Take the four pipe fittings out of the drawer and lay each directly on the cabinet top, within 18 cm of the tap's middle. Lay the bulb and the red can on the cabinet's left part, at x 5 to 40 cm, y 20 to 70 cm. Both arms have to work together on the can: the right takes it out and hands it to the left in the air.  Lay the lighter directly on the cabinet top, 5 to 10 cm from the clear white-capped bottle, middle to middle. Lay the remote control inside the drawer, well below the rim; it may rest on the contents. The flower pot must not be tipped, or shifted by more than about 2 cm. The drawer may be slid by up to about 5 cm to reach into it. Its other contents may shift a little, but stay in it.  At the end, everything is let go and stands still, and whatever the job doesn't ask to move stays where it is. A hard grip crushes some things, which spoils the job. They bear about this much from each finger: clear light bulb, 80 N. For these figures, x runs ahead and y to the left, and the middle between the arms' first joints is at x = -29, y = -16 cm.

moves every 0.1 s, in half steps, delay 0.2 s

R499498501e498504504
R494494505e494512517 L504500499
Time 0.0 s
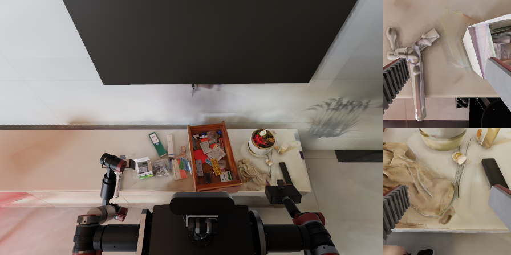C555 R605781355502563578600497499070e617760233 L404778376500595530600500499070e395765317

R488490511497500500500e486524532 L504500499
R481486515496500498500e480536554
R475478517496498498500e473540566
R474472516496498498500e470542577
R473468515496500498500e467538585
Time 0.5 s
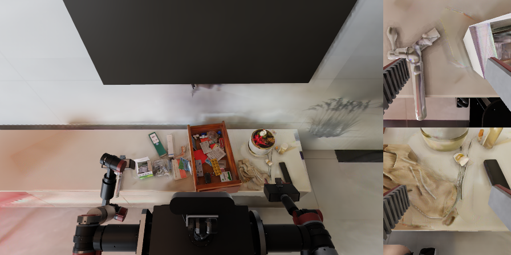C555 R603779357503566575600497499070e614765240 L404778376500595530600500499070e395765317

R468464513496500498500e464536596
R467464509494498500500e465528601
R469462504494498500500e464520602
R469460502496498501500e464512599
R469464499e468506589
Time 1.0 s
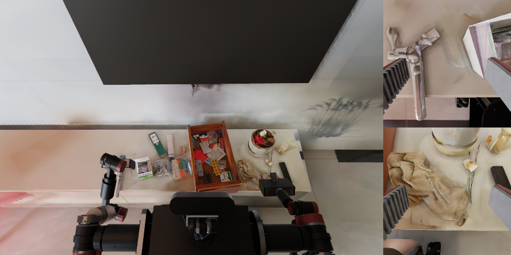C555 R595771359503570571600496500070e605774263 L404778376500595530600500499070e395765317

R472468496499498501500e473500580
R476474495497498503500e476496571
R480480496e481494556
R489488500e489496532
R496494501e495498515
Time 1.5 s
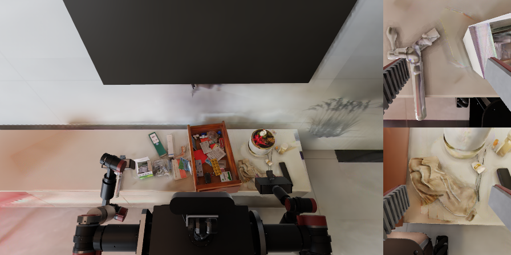C555 R588764357501573568600498501070e598775283 L404778376500595530600500499070e395765317

hold
hold
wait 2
R493502504497498503500e494498514
R470512514490498510500e475496529
R437522526482498516500e450490543
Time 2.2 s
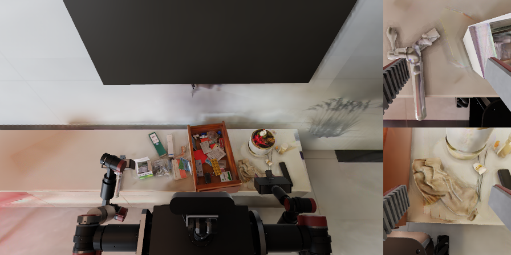C555 R587763357500573568600498502070e595774287 L404778376500595530600500499070e395765317

R405524530475498517500e430484557
R380520529471494516500e415472565
R363512523471490510500e408462566
R358500512472490502500e407454562
R365486502476490492500e409446557
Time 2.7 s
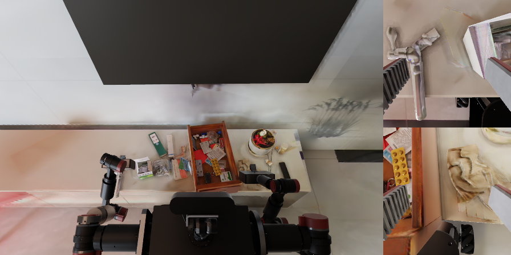C555 R564769363488585551599512504070e580770300 L404778376500595530600500499070e395765317

R383478494482490487500e416444545
R407474488488492484500e429450533
R435476489494494484500e448460521
R463484493498498489500e470476512
R486492497e488490505
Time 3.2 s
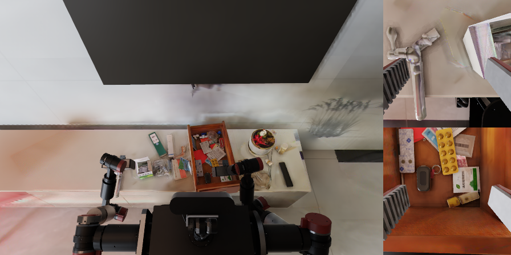C555 R534765362493594534599504510070e560758312 L404778376500595530600500499070e395765317

hold
hold
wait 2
R502512496
R500524492
R500526489
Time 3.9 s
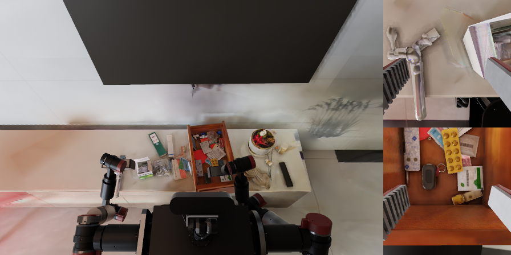C555 R531764361496594533600501510070e557755313 L404778376500595530600500499070e395765317

R502526490
R502528490
R502518493
R500514489
R501518483e500514467
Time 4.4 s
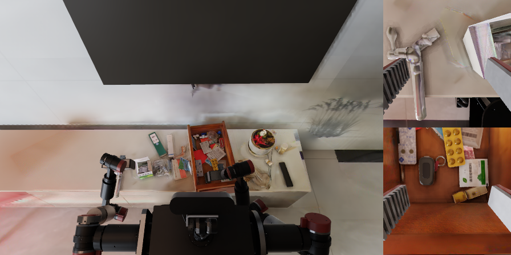C555 R531770359496594533600500510070e558759307 L404778376500595530600500499070e395765317

R502520482e500516465
R502510479
R502502476
R504502475
R504502475
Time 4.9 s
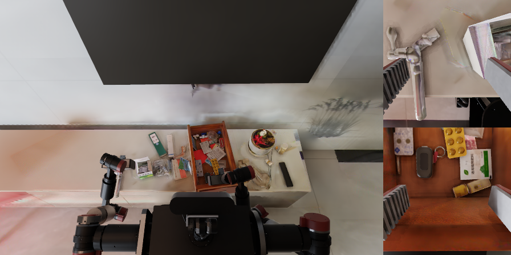C555 R532774355496594534599501510070e559762301 L404778376500595530600500499070e395765317

R504502469
R504500469
R504502469
R503502470e493506469
R502502473e491504467
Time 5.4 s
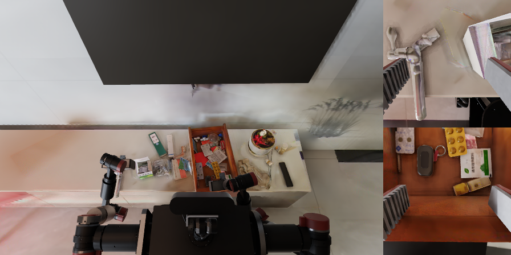C555 R532773348496594535600501510070e559764298 L404778376500595530600500499070e395765317

R502504476
R502502482
R500492494
R498480507
R498482507e480488502
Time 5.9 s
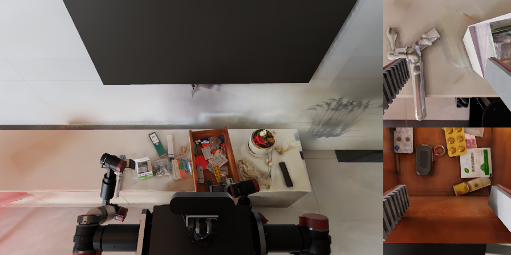C555 R533773343496594535600501509070e557764293 L404778376500595530600500499070e395765317

R500480508e479488501
R498476507
R498474510
R498474510
R498486504
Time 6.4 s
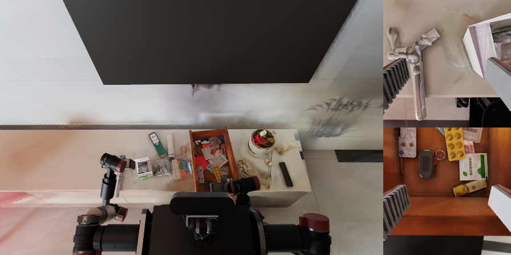C555 R533768345496594534600500510070e553761296 L404778376500595530600500499070e395765317

R499496501e493498493
Re496500490
hold
R501500507501498499500e503502500
R502502526503498497500e503498506
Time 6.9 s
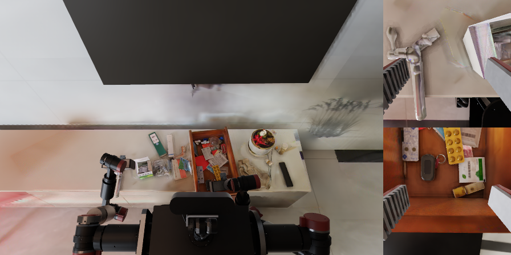C555 R533765346496594534600500510070e551759299 L404778376500595530600500499070e395765317

R502506550503498494500e502496514
R502508572505496490500e502490526
R502510593506496489500e503486533
R504512608506496489500e501482537
R504516616505494487500e503480541
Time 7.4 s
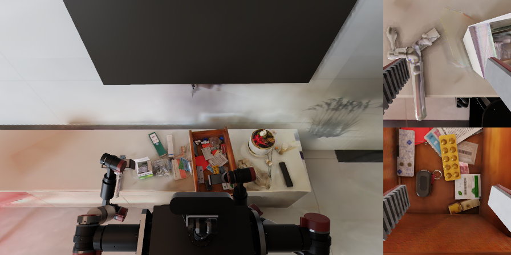C555 R533767358501593536599495512070e552757302 L404778376500595530600500499070e395765317

R505520620505490487500e503476544
R504522622505488487500e503474544
R501526619505490490500e504472545
R500526612505488490500e504472543
R498528603503486492500e504470540
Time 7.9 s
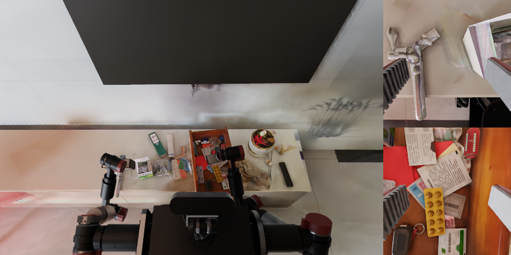C555 R534772389508591541597483519070e553752313 L404778376500595530600500499070e395765317

R492528592503486494500e504470537
R490526577503486497500e504474531
R489522565503488497500e503476527
R488518549503490497500e502480523
R490512534501492499500e501484516
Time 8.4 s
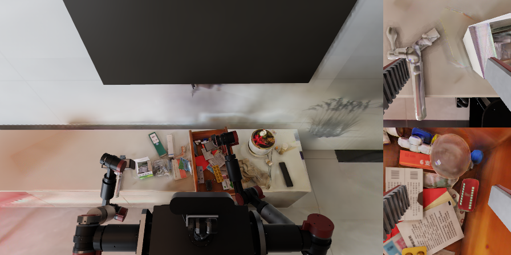C555 R532780413508589544592477530070e554745323 L404778376500595530600500499070e395765317

R494508520e501490510
R497502508e500496503
hold
hold
hold
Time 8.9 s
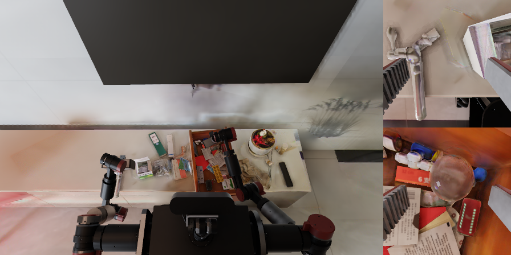C555 R530782420506589545591476534070e554741326 L404778376500595530600500499070e395765317

hold
R503510506
R505520514
R506522516
R506522516
R504514510
R501514510
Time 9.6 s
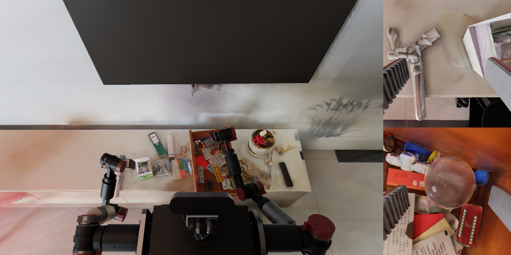C555 R531786422506589545591476535070e555741327 L404778376500595530600500499070e395765317

R501522513
R504526513
R502524511
R501518510
R501516510
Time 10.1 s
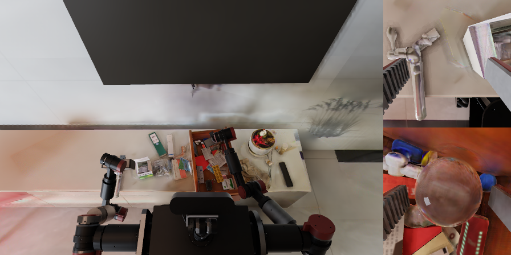C555 R532792425507589545591476535070e557741329 L404778376500595530600500499070e395765317

R501518510
R500512506
hold
R500500500501500501490
R500500500501500501490
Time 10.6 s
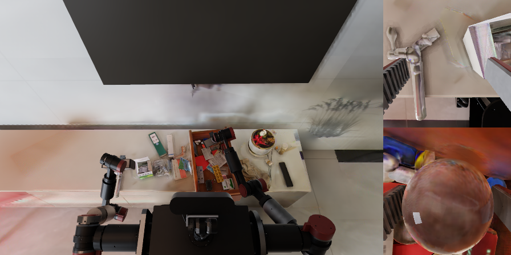C555 R532795428507589545591476535070e558740330 L404778376500595530600500499070e395765317

R500500500500500500482
R500500500500500500490
R500500500500500500490
R499488493500500500490
R498478489
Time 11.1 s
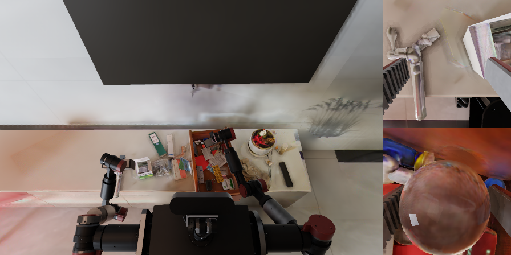C555 R532795428506589546591476534066e558740330 L404778376500595530600500499070e395765317

R499480490
R496480490
R498478489
R496476487
R496476487
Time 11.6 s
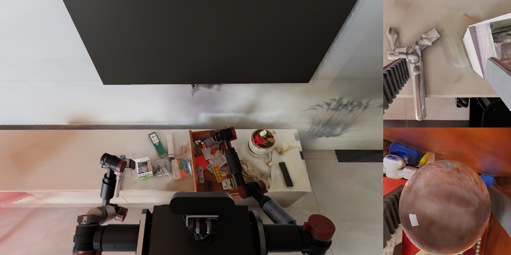C555 R532790425506589546591477534066e557741329 L404778376500595530600500499070e395765317

R496474487
R496476487
R497486494
hold
hold
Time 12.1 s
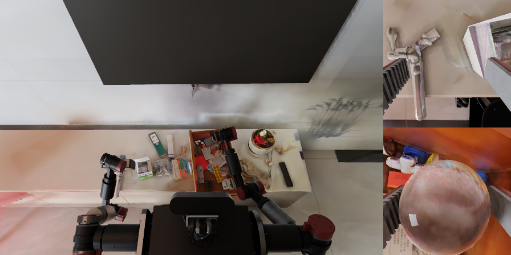C555 R531784422506589546591477534066e555741328 L404778376500595530600500499070e395765317

hold
R493492498501502504490e499502496
R475472491505512517490e496506493
R453444481507520534490e493510487
R435424471507524546490e492512483
R427410459508526553490e491512481
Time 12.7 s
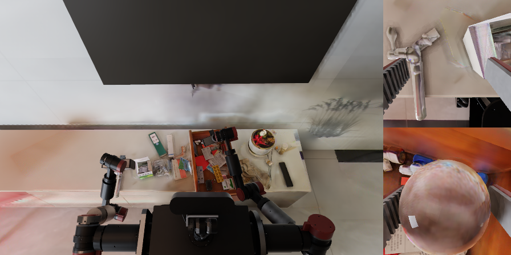C555 R528779421501588548595485527066e554742326 L404778376500595530600500499070e395765317

R427404451506522554490e491514478
R434410447504516548490e491510481
R448426453501510537490e493506487
R469456469499504523490e495504491
R489484488500502508490e497502497
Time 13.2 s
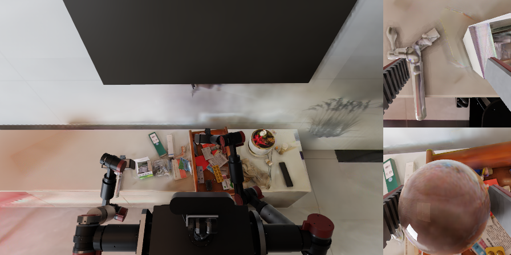C555 R510756410473579555596528507066e552745322 L404778376500595530600500499070e395765317

R497496497
hold
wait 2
L511494506497496494500e508494514
L540478520489486480500e531476548
L574454533480478464500e555452580
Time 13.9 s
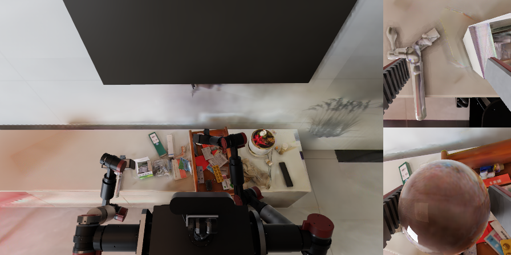C555 R507752407468577555594534506066e552745321 L404778376501596529600499499070e396763319

L598430535475478458500e567434593
L597422525476486462500e563430583
L567440514484494474500e543448553
L527472505493498490500e518478522
L506494500
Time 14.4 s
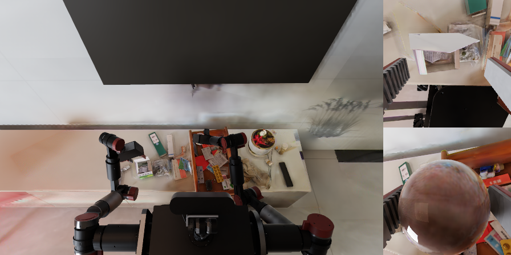C555 R507752407468577555594534506066e552745321 L424764383526596513594472518070e408752335

hold
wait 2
L514500506499498493500e504500502
L553502525492490477500e518496502
L604500545483478455500e538492503
L651490557474470437500e554490502
